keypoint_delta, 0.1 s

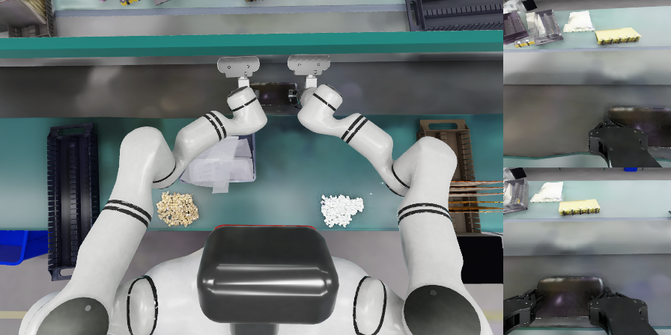R 136 796 340, 1 88 47, 100 -2 0, 0. L -41 796 339, -5 88 47, 100 3 5, 0. Camera 822, -2 99 12, 100 2 0

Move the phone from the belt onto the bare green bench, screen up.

R517498476506500501505500498 L534498486517499498517501502
